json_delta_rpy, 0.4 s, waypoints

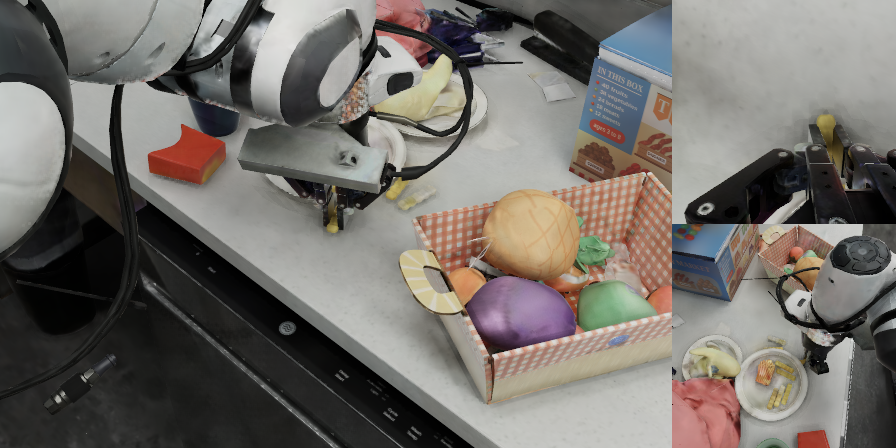R 725 75 14, 10 3 -99, -30 95 0, 11. Camera 154 -315 632, 61 42 -67, 56 -83 0

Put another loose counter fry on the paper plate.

{"arm": {"position": {"x": -16.3, "y": -11.8, "z": 8.7}, "rotation": {"roll": 0.2, "pitch": 0.4, "yaw": 0.1}, "grip": 0.00}}
